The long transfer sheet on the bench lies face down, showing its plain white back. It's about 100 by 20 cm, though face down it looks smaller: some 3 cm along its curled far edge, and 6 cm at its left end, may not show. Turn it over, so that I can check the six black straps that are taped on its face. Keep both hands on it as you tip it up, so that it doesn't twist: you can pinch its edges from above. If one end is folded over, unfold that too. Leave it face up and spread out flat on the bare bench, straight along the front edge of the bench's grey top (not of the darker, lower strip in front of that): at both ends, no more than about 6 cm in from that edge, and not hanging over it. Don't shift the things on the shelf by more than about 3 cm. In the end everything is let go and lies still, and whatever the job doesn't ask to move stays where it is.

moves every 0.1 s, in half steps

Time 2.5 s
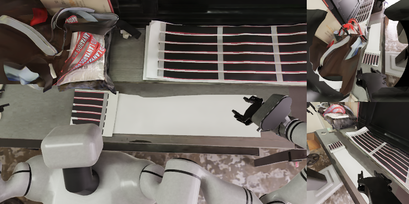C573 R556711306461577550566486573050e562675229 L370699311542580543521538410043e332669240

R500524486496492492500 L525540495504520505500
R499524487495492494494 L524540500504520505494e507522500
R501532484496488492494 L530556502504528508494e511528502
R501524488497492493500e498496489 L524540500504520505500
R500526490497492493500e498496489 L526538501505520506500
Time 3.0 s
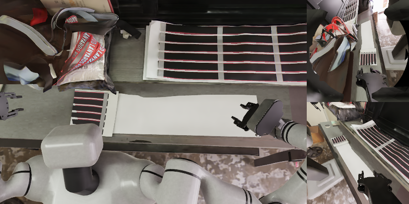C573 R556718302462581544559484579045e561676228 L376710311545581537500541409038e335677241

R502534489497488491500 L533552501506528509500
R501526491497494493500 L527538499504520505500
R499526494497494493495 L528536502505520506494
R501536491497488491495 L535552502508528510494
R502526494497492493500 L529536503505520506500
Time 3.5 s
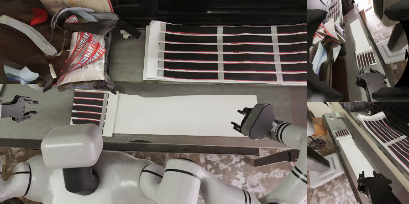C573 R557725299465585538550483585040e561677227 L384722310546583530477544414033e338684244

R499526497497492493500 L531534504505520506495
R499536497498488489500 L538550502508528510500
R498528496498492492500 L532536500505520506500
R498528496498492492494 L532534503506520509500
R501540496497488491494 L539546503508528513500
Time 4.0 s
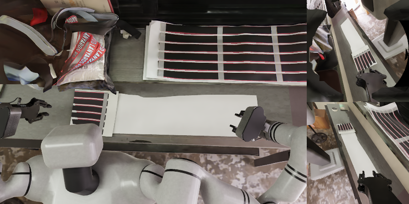C573 R557733298469589533541481589037e559680227 L391733310544586525455545423028e342689248

R501530496497492493500 L534532504507520507500
R499528497498494492500 L535530505508518510500
R501540496498490489500 L544544503510526514500
R499530494497492493500 L537528503507520507500
R499530497497492493493 L537528503508518510500
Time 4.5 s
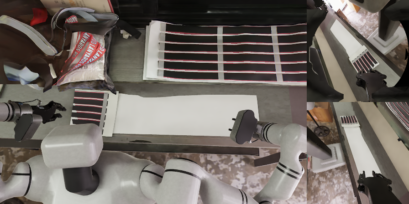C573 R557742296473592529533481592034e558682227 L399743310540589522438544435028e346694252

R499542497498488489493 L545542502510528517500
R497530498498492492500 L538524502509520508500
R499530497498494492500 L537522506509518508500
R501544496498490489500 L547538506510526517500
R498552492496488488500 L563540504514530519500
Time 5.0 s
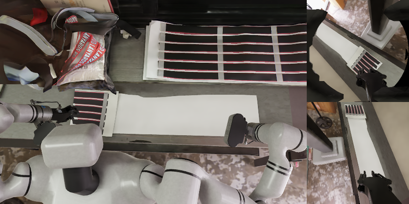C573 R557752295480595524523481595028e556686227 L409753310531593521420538454028e352699259

R499552494497490486500 L563538507514530519500
R499530497498496492500 L543520505509518508500
R498530499497496493500 L540522506508516510500
R502544497498492489500 L547536503509524518500
R496530499500494493500 L540522501505518511500
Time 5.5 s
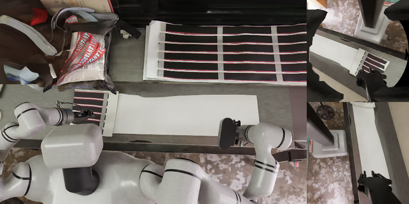C573 R557762294487597521515481597028e553690227 L421761311523595523408529474028e361703267

R498530499500496493500 L541522504507516512500
R501542498498494489500 L547536503508522520500
R498532496497496493500 L543522501504518512500
R497526501500496493500 L539516503504514512500
R500532500500494490500 L538524502505516518500
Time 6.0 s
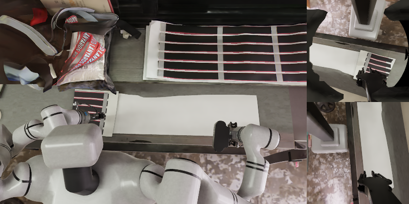C573 R557770293494598519509482598028e550693227 L430768311513596525402516490028e372705276

R497532498500494493500 L546522497504516515500e548488554
R500518500 L527512499502508508500e522480546
R498516499499500497500 L518506505502510508500
R499518497498498496500 L517510504502508511500
R498516499 L523510499502508508500
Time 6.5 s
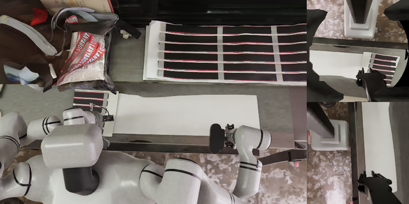C573 R557775292498598518506483598028e547695226 L436771311506597525400507498028e381703284

R501512503499498497500 L520508499501506506500e523482533
R499512502 L514508500501506506500e518476537
R499510502499498497500 L511504505503506507500
R500510500 L511506505503504507500
R499510502501498496500 L514506500501506506500
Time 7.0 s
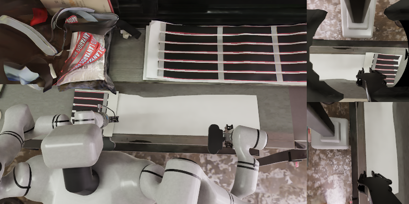C573 R558778292500599517504483598028e546696227 L440773311502597526400502503028e386700290

R499508502 L510504500501504506500e519482522
R497504501 L506502499e510482521
L501498506
L498500503
hold
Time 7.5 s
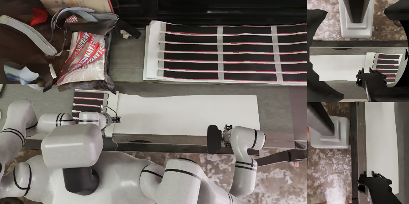C573 R557779292501599517504483598028e546696226 L441774311501597526400500504028e389698292

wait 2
L503514502
L506524502
L506526499
L505514496e499488512
L504512498498500499495e499484519
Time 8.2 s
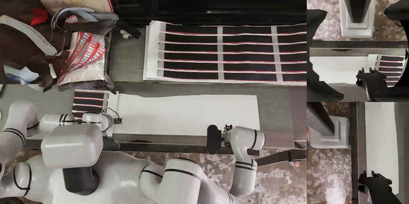C573 R557779293501598517504483598028e546697226 L442778310501597526400500504027e389698292

L501512506500502500495
L499514504
L502514501
L503512499
L501514498e501488513
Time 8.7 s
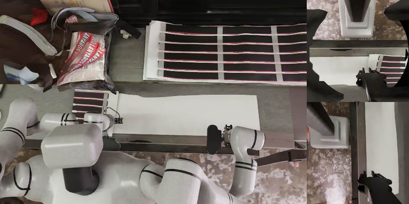C573 R557779293501598517504483598028e546697226 L442782311501597526400500504024e389697293

L501508498500500500476e501486513
L499500504500502500476
L499500502500500500488
L500500500500500500494
L500500500501500498494
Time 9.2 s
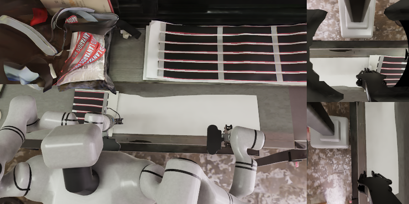C573 R557779293501598517504483598028e546697226 L442782311501597526400500504007e389695295

L500498500501500498494
hold
hold
hold
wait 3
L500504500500500500514
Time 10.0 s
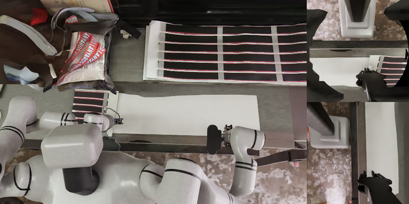C573 R557779293501598517504483598028e546697226 L442782311502597526400501504008e389695295

L500506500500500500510
L500506500499500502490
L500504500499500502484e505494506
L503500499500500500493
hold
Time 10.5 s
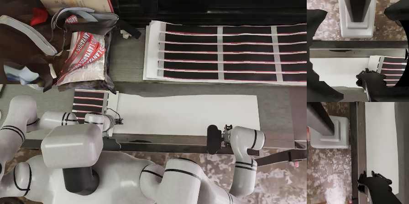C573 R557779293501598517504483598028e546697226 L442783311501597525400500504000e390695295

hold
hold
hold
hold
hold
hold
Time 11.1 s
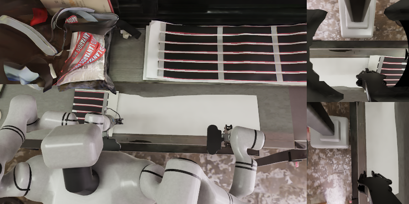C573 R557779293501598517504483598028e546697226 L442783311501597526400500504000e390695295

hold
hold
hold
hold
hold
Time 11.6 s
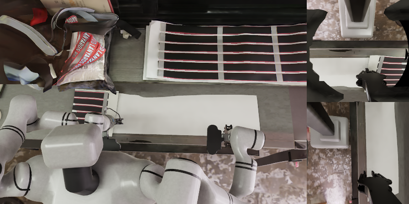C573 R557779293501598517504483598028e546697226 L442783311501597526400500504000e390695295

hold
hold
hold
hold
hold
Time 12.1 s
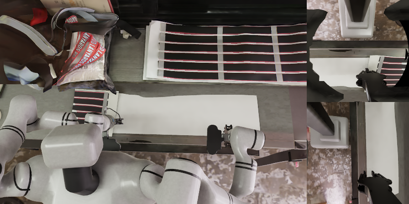C573 R557779293501598517504483598028e546697226 L442783311501597526400500504000e390695295

L497492501500500500525
L493484500500500500525
L494488501500500500519
L497496501
L500504500
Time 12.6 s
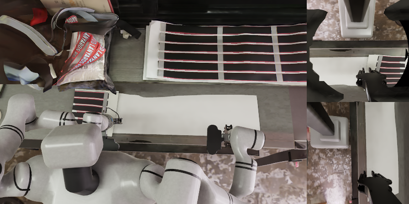C573 R557779293501598517504483598028e546697226 L441781311502597526400500504025e389694296

L500512500
L497512501e504492508
L498510499e505490511
L498504503502500501475
L499502502502500501475
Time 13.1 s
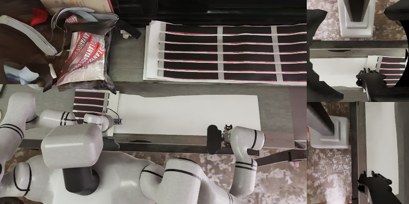C573 R557779293501598517504483598028e546697226 L441783311501597526400500504012e389693297

L503502499500500500486
L501502498500500500491
L500500500500500500491
L500500500500500500491
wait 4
L497460501497500486491
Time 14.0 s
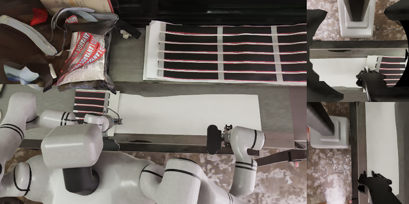C573 R557779293501598517504483598028e546697226 L442782311503597526400502505010e387692297

L493418500498498472491
L477410506499498466491
L468420505499498466491
L458426505499498466491
L452428506498498464491
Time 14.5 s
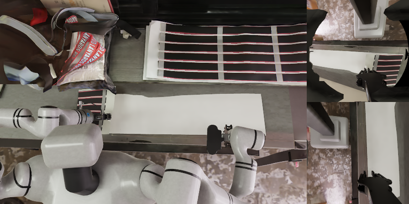C573 R557779293501598517504483598028e546697226 L438760311534591524406534505009e358681291

L441430505498498464491
L432430507498496464491
L413430506498494474492
L400430511499492484492
L404444512500494493492
